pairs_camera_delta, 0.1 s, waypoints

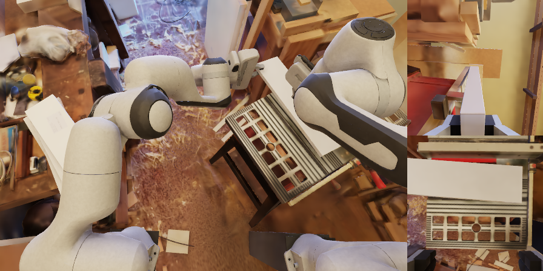R 290 -78 662, 1 38 93, 52 79 -33, 77. L 229 -268 954, 98 -14 16, 9 -44 -90, 15. Camera 852, 0 -37 -93

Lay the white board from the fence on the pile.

R: position x=+0 y=+0 z=+0 rotation rx=+0.0 ry=+0.0 rz=+0.4 grip=+1 | L: position x=-4 y=+7 z=-20 rotation rx=-1.3 ry=+1.6 rz=+0.1 grip=-15
